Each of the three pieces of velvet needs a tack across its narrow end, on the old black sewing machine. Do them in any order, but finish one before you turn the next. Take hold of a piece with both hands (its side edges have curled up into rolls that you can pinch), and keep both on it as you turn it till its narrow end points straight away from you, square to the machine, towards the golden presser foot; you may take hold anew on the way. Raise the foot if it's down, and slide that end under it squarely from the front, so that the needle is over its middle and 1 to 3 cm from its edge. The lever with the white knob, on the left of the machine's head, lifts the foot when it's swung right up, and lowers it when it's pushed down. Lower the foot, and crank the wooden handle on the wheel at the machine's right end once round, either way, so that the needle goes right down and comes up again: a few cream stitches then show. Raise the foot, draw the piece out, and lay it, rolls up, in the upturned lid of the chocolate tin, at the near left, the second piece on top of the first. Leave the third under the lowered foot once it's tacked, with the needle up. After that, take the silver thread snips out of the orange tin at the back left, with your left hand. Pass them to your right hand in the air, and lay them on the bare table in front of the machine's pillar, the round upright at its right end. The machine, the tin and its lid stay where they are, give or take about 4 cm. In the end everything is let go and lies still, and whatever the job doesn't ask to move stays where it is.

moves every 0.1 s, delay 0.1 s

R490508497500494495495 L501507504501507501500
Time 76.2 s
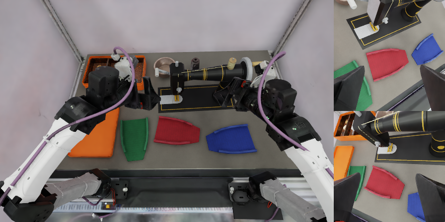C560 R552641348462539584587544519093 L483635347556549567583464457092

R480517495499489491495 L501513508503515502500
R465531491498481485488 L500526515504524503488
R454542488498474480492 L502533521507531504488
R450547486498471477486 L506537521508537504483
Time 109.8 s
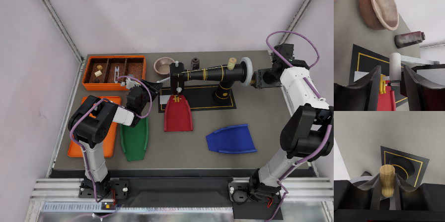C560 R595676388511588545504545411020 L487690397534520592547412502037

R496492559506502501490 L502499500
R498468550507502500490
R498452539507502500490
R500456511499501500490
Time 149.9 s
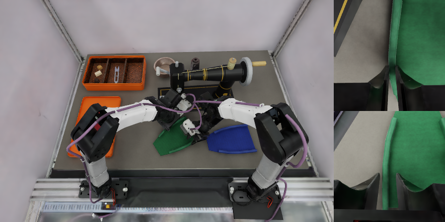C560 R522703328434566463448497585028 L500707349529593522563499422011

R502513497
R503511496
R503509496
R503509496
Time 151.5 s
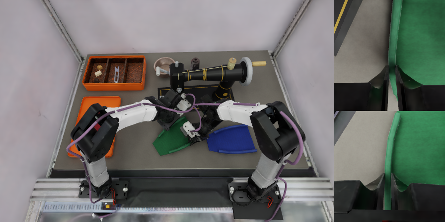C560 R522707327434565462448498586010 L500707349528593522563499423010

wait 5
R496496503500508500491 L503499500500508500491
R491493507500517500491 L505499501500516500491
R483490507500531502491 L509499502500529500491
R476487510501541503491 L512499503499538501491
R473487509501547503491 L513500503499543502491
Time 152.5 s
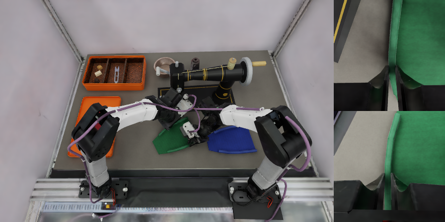C560 R521706325430565470460499592010 L502706350532593519552499415010

R470487511501549504491 L512501502499544502491
R470489512500550504491 L510501500499545502491
R471489512500551505491 L510502498499545502491
R473490513499551505491 L510501495499545501491
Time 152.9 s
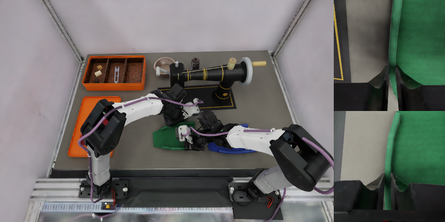C560 R515706321425567499497499600010 L507706351536593506517499401010

R475491513499551505491 L510501493498545501491
R476492513500551505491 L508501490498544502491
R478494513500550505491 L508502488498545502491
R479497513500549504491 L504504486498544503491
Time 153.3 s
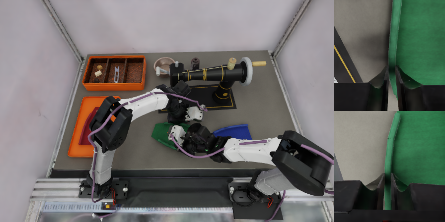C560 R508705320431567528536498593010 L513706351537593491477500403010

R479499514499548504491 L502505485499544504491
R477498515499547503491 L500504484499543504491
R477498515500545503491 L500503483499543503491
R478497511499535503491 L499503487500534503491
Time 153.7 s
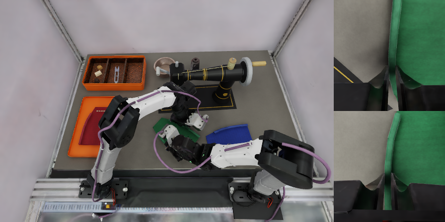C560 R500706322447566553569497573010 L517706349531593479442500419010

R478496507500525504491 L500504489499525503491
R485496503500515504491 L498503492499515502491
R489495502500509504491 L497502494499509502491
R491495500500505504491 L496502495499505502491
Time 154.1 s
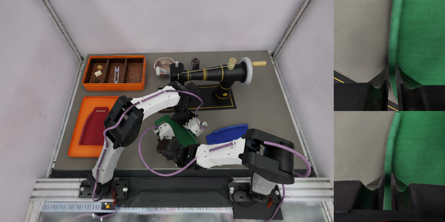C560 R496707324461566563583497555010 L518706346525593473425501433010

R492495500500504504491 L495502496499504503491
R492495500500503504491 L495502496499503503491
R492495500500503504491 L495502497499503503491
R492495500500503504491 L495502497499503503491
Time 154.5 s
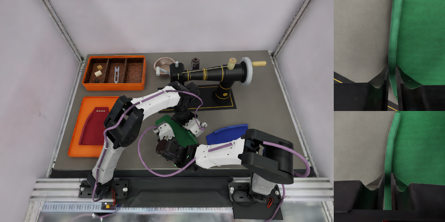C560 R496707324461566564584497554010 L518706346525593472424501435010

R494495501500502503491 L496502498499502503491
R495496501 L497502499
R497497501 L498502500
R498497501 L498502500
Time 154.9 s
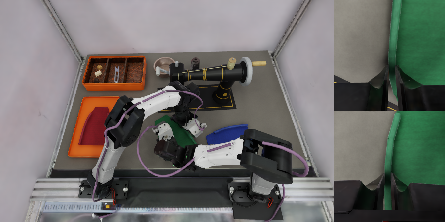C560 R494706323462566565585499552010 L517706345523593470423499437010

R498497501 L498502500
R498497501 L499502500
R498498501 L498502501
R498498501 L499501501
R499498501
R498498501
R498498501
R499498501
R499498501
R499498501
R499498501
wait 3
R499498501501500500509 L499501500500500500514
R500498501501500500514
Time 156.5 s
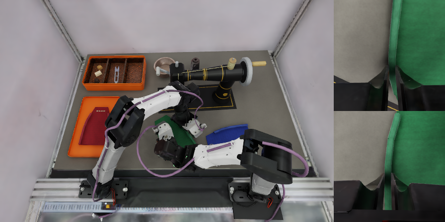C560 R494706323461566565586500552010 L517707345522593471422498437010

R500498501500500500512 L498496498499499501517
R501499500500500500509 L498490496498499500507
R502496500500500499507 L495479497499492503500
R503493499499500499507 L491470499500485505500
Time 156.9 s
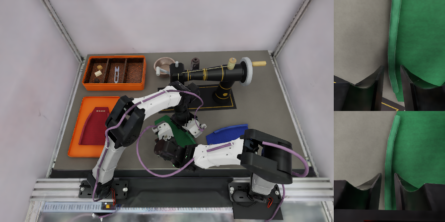C560 R494706324461565565585499552023 L516707346520594472423497436027

R505485498499500498505 L487469503504469509500
R507478497 L483471506507456512500
R516476493498500499500 L481472507510449512500
R523478489497499501500 L481473507513447510500
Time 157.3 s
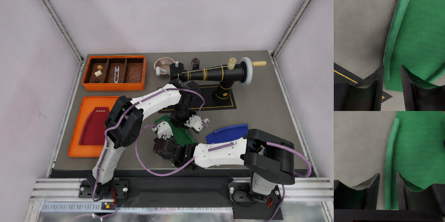C560 R494702324462566565585499552028 L512704348515597480443492418027

R534488485495499500500 L481478505514446507500
R543501482494499498500 L480483504515446505500
R550513479492498495500 L481485504516445502500
R551517478491498495500 L483486505518445500500
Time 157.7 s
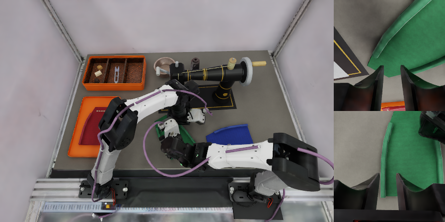C560 R500694322459563565585502552028 L504701350507600497489498401027

R551516478490498495500 L485486504519445496500
R551515478490499496500 L487487503521446494500
R552516478490499496500 L489488500523446491500
R555519478489499495500 L491488499524446489500
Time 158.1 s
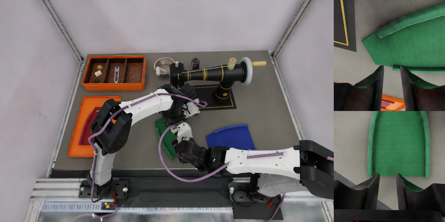C560 R512694316458566562584503554028 L497701351500599515537514408028

R557521477488498495500 L494488497526447487500
R556522477487497494500 L495488496527447485500
R553522481486494495500 L497488495528448482500
R549522486485492495500 L497489495529448480500
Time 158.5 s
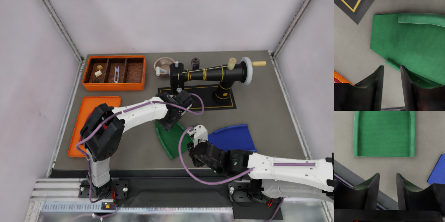C560 R525693312456568559584507554028 L492701348493594533575527440028

R531521503485492496500 L498489495531449478500
R511519515486491498500 L498489495532450477500
R493519521487492497500 L498489493534451475500
R480514524488493500500 L497488491535452473500
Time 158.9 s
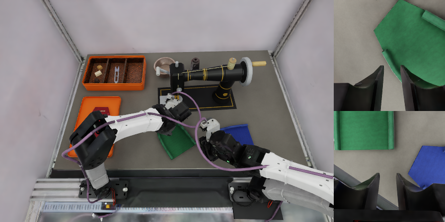C560 R536696317459574553585511552028 L489701343486586550596524485028

R469501527492494504500 L497488489536455471500
R466495529495495506500 L497488488536456470500
R471496526496497505500 L498491487530467475500
R477501520495498503500 L498493486524476481500
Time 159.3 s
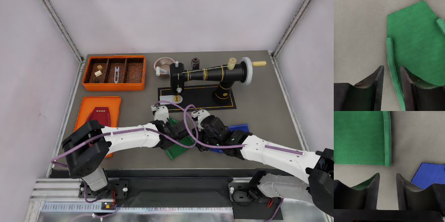C560 R530699327460580545584512553028 L488701336481573565596502527028

R486502510496498503500 L494493492516485488500
R492501504496498503500 L493492498511491492500
R496500499497498503500 L491491502508494496500
R497500498497498503500 L491491502506497498500
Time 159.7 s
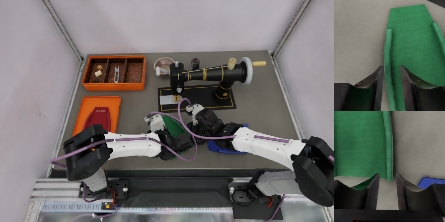C560 R527699331460580544584513553028 L489701333480567572591485539028

R497501498497498503500 L491491502505498499500
R497501497497498503500 L491492501504499500500
R497501498498499503500 L493493501504499500500
R497501498 L495496501
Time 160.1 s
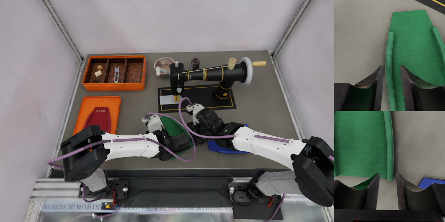C560 R527699331458580543583515553028 L488700333480565573589482541028

R498501498 L497500500
R500502499 L498501499
R501502499
R502503499
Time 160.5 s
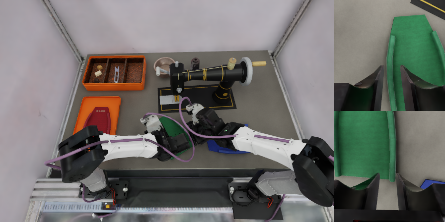C560 R525699331456580542582517554028 L487699334479563575589481541028

R502503499
R502502499
R502503499
R502503498
R502503498
R502502498
R502502498
R502502498
R502502498
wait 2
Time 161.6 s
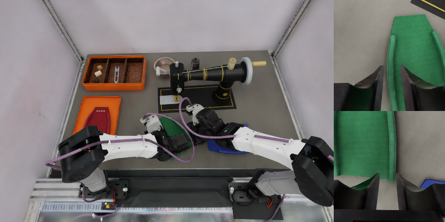C560 R526700331456580541582517554028 L487699334479563575589482541028

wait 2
R501505500 L502507500
R502510499 L503512500499501500500
R502512499 L504514500
R500512501 L502517499
R498510503 L502518499
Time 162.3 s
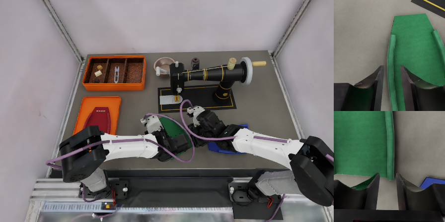C560 R527702330457581541583517554028 L487700334479563574589482541028

R497509503 L502518499
R497508503 L503517500
R497505502 L503514500
R497505502 L503513500
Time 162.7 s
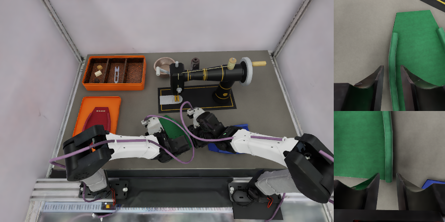C560 R527705330457581541583517553028 L487703334478563574590483541028

R498506502 L502513500
R498505502 L502512499
R498504501 L501510499
R498501502 L501508499
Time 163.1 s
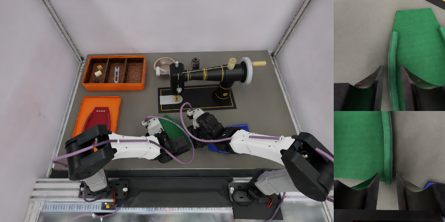C560 R527707330457580541583517553028 L487705334479563574590482541028

R498500502 L501507499
L501507499
R499501501500500500491 L501507499499501500491
R499501501500500500491 L501507499499501500491
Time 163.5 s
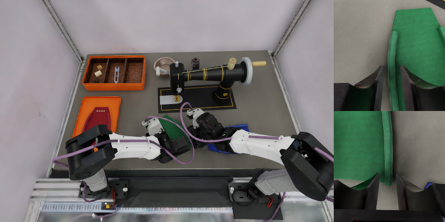C560 R527707330457580542583517553027 L487705334479563575589482541027

R499500501500500500493 L500505499499501500493
L501503500
hold
hold
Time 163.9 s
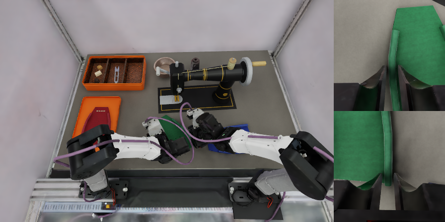C560 R527707330457580541583517553020 L487706334479563575590482540019

R499499501500501500486 L500501499499500500486
R499499501500500500486 L499500499499500500486
R499499501500500500491 L499500500499500500491
L500500500499500500495
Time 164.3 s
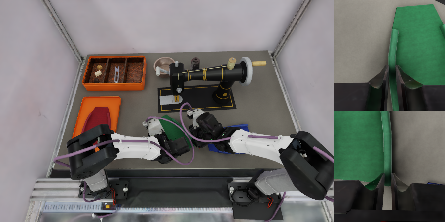C560 R527707330457580542583516553011 L487707334479564574590483540011

L500500500499500500495
L500500500500500499495
hold
hold
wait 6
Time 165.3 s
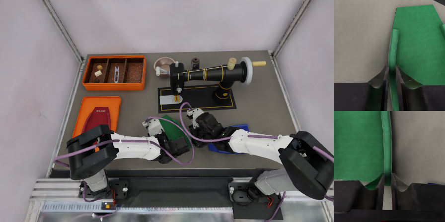C560 R527707331458580542583516553011 L487707334480563575590482540011

R504497500500508500490 L508496506499508500490
R508494500500515500490 L516492513499516500490
R512494502500527500490 L526489526501528499490
R515494503501536500490 L536487536503537499490
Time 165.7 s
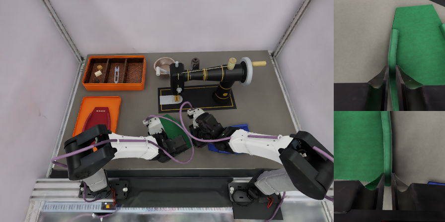C560 R527707330460581543586518548011 L488706336484564575593483534011

R513494506502539501490 L536488542504542499490
R511494509503540501490 L535488546504543499490
R504494517503532501490 L527490546503535499490
R498494523503523500490 L519493545502527499490
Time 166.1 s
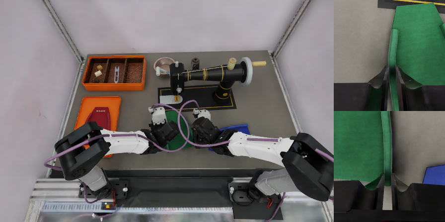C560 R528707330474581552596518520011 L493706347507565576599484505011

R498497530502513499490 L513496542502516499490
R500498534503506498490 L511497540501509498490
R502497536503503499490 L510496540502505498490
R502497538503502499490 L508496540501503499490
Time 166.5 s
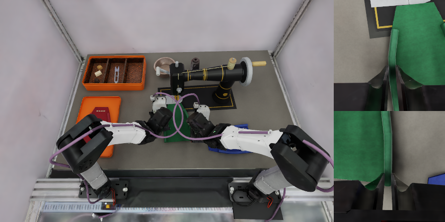C560 R526707337481582555598518508011 L493707359517565574598484492011

R501496534503502499490 L506496535
R502496529504502499490 L505496530501500499490
R503496519504502499490 L505496519
R504496512504501499490 L506497512
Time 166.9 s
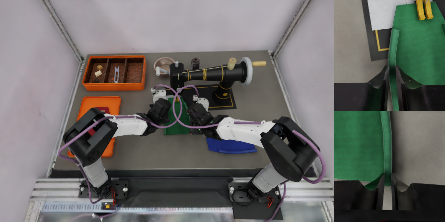C560 R526707346482582554598518506011 L493706367518565574598484490011

R504496509504501499490 L506497509
R503496508504501499490 L506497508
R503496508504502499490 L506497508
R503496508504502499490 L506497508
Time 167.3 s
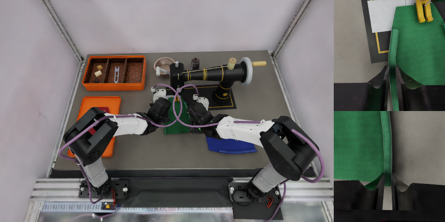C560 R526707346482582554598518506011 L493706368518565574598484490011

R503496507503501499490 L505498507
R501496506503501500490 L504498505
R500497504 L502498502
R500497502 L501498501
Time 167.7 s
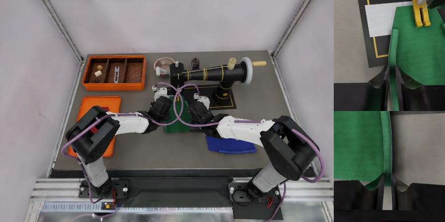C560 R527707348483581556598517506011 L495706370518564574598484490011

R499497502 L501498500
R499498501 L501498500
R500498501 L501498500
R500498501 L501498500
R500498501
R500498501
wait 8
R500498500500500500514 L500499500500500500514
R501499499
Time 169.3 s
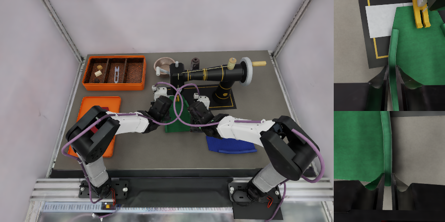C560 R527707348483581557598517506011 L495706370518564574598483491011

R502495497499501499518 L499497498499500500517
R505496490496500498507 L497493497500500502507
R509490483493502497506 L496481493500499503507
R513483478491505497500 L495468488500498504500
